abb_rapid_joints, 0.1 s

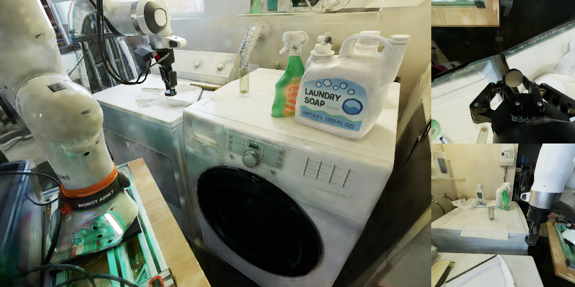R joints 17 -3 30 -134 2 132 45, 340 364 132, -2 0 -100, 1 100 0, 50. Camera 86 -484 429, 39 73 -56, 86 -51 -7
MoveAbsJ [17.1,-2.8,29.5,-134.1,2.0,132.1,44.9], vmax, fine, tool0;
g_MoveTo 50.4;

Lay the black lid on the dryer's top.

MoveAbsJ [18.8,3.6,31.3,-132.2,-4.2,136.5,53.5], vmax, fine, tool0;
g_MoveTo 10.9;
